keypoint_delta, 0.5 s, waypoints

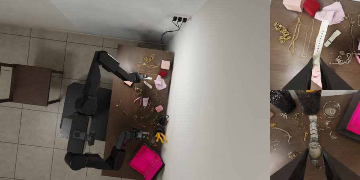R 72 1908 -441, 42 91 -8, -20 1 -98, 37. L 81 1906 50, 42 91 4, 4 2 -100, 18. Camera 2003, 2 100 -3, 100 -2 0

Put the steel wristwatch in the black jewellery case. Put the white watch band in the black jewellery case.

R496498322503501450467500474 L513487380477500460507501445
